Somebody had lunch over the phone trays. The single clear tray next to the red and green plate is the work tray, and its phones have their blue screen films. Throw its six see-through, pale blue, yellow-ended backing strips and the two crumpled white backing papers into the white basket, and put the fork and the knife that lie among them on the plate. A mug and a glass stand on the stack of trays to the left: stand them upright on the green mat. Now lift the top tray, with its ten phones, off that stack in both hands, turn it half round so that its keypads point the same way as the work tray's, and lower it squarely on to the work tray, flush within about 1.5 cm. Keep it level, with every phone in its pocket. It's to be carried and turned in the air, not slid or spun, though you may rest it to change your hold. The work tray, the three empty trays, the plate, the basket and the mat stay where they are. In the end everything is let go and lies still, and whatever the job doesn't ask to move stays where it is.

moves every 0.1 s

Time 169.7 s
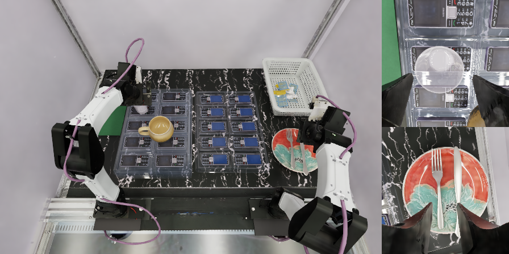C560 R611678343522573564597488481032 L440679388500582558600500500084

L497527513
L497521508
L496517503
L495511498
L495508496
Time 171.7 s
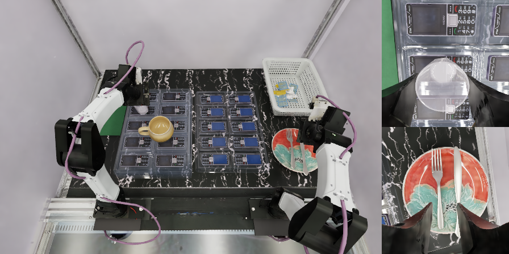C560 R611678343522573564597488481032 L440682391501581559600498501063

L499474498
L501473502504500500490
L502473504505500500490
L502473504505500500490
L502473505505500500490
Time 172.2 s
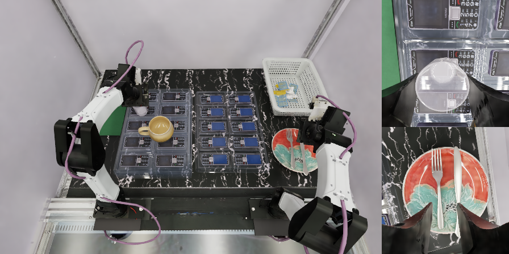C560 R611678343522573564597488481032 L439682389501583556600499501063

L502474506506500500490
L502478507507500500490
L502484505506500500490
L502492504504500500490
L502498504
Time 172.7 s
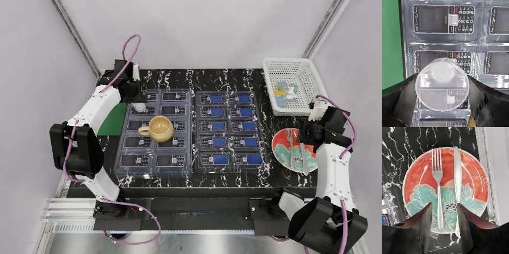C560 R611678343522573564597488481032 L439676390501580560600499501063

L502501504
L501501504
L501501504
L501501504
L501502503
L500502501
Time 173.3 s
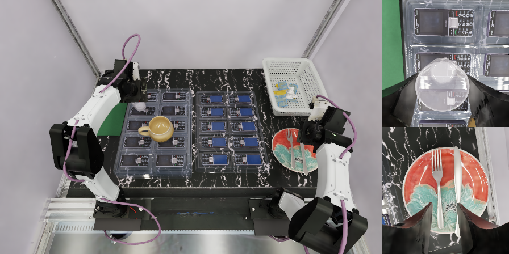C560 R611678343522573564597488481032 L439675391500579562600498501063

L500503500
L500503500
L500504499
L500504499
L493504503
L487504507498501500490
L477503513
L467503519
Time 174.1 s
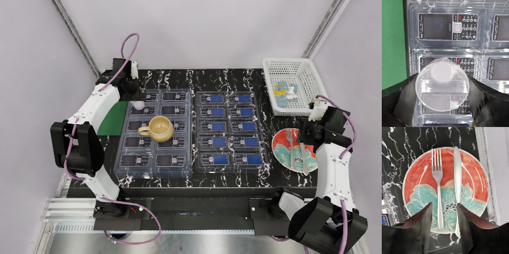C560 R611678343522573564597488481032 L436675393500578562600499502063

L461502521497501500490
L461503519497502500490
L464504518496503500490
L466505515495504500490
L466506514494504499490
